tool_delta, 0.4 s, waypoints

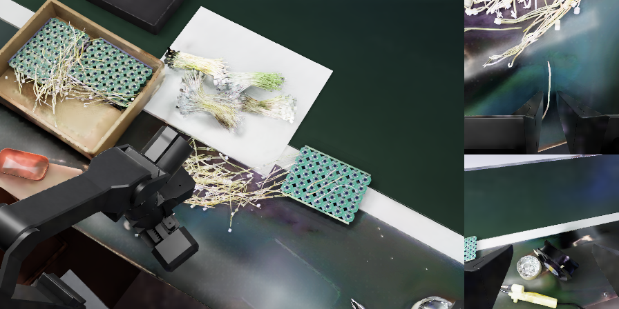R 319 691 80, 54 63 56, 72 -1 -69, 86. L -125 962 307, 8 100 5, 63 -1 -78, 14. Camera 975, 0 91 41, 100 0 0

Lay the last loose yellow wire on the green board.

R500500500 L499498502500500500486
